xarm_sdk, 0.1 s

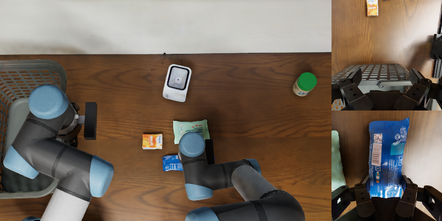R 323 -72 20, 1 -1 -100, -100 -2 -1, 54. L 331 256 357, 0 0 -100, -100 -1 0, 85. Camera 44 9 1412, 32 0 -95, -1 -100 0
right.set_servo_cartesian([323.2, -71.9, 20.0, -179.6, -0.4, -88.9])
right.set_gripper_position(540)
left.set_servo_cartesian([330.5, 256.1, 357.4, 179.8, 0.0, -89.4])
left.set_gripper_position(848)

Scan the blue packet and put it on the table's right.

right.set_servo_cartesian([320.9, -71.8, 21.6, -180.0, -0.4, -89.0])
right.set_gripper_position(532)
left.set_servo_cartesian([330.6, 256.1, 357.5, 179.8, 0.0, -89.4])
left.set_gripper_position(849)
